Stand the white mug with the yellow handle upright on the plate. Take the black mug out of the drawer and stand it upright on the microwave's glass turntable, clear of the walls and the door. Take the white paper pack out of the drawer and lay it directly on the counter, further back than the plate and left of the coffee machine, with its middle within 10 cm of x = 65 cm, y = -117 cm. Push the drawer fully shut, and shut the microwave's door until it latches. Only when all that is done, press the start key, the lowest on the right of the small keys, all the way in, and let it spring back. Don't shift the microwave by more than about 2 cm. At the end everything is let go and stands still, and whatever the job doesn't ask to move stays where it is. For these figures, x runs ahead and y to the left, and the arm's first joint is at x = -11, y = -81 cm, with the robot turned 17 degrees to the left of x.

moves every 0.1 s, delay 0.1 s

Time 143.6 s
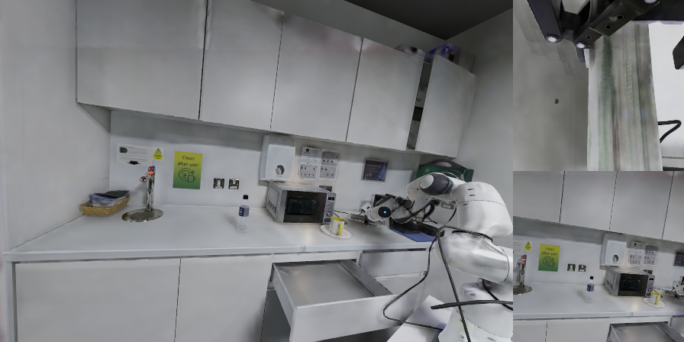C506 R737604571528542586488591459080e723514426

R495498483
R493497476
R491493470
R492489466
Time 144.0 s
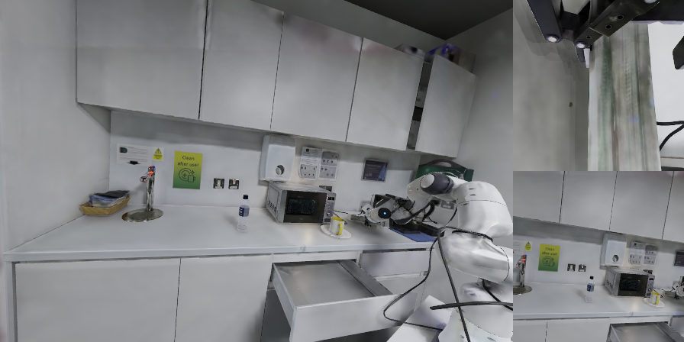C506 R735606567528543586487590459080e722512424

R492487464
R493468466e494466467
R493451468e490462462
R495435471
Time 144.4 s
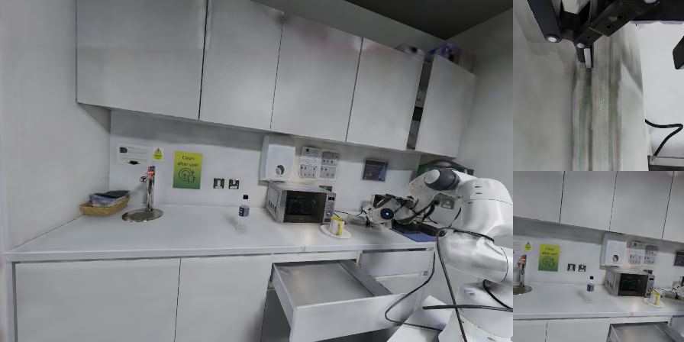C506 R732600560528542586487591460080e720505418

R496429471
R494429471
R493430471
R495452477
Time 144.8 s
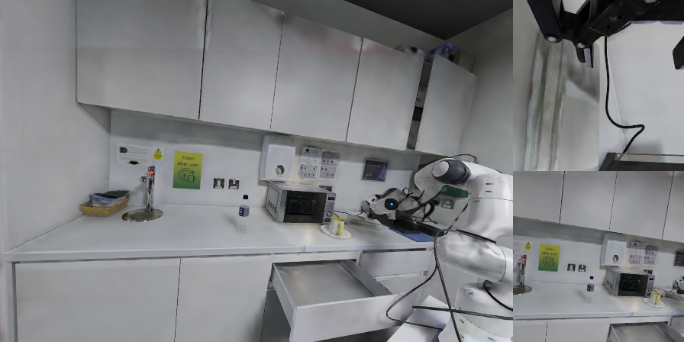C506 R731579555528540587487592462080e715496409

R498473482
R501493487497499500500
R502503491496499501500
R502506493496499501500
